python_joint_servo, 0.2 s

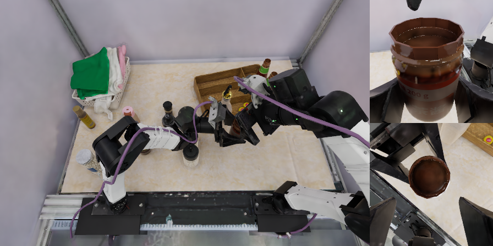R joints 36 65 88 -75 -4 -7, 190 -162 302, 44 42 -79, 69 -72 -1, 86. L joints -51 110 55 69 48 -11, 209 -153 216, -17 -97 16, -99 17 2, 61. Camera -110 22 860, 49 3 -87, 0 -100 -4
right.servo_j([0.622, 1.136, 1.539, -1.307, -0.076, -0.116])
right.gripper.move(0.086)
left.servo_j([-0.893, 1.927, 0.961, 1.203, 0.843, -0.186])
left.gripper.move(0.061)

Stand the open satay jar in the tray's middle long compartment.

right.servo_j([0.629, 1.195, 1.435, -1.162, -0.068, -0.112])
right.gripper.move(0.082)
left.gripper.move(0.047)
